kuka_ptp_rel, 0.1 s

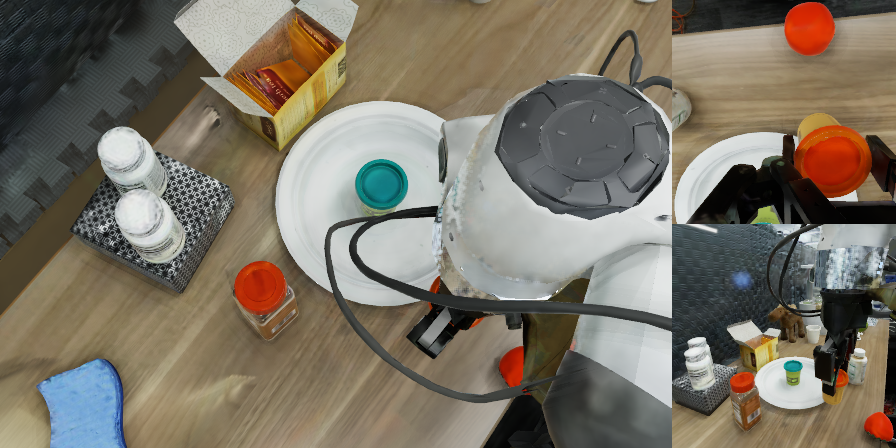R joints 14 -14 11 -147 1 133 19, 393 175 97, 1 -1 -100, -9 100 -1, 51. Camera 361 354 736, 23 -23 -95, -69 -72 0

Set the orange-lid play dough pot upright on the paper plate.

GRIP(11.3)
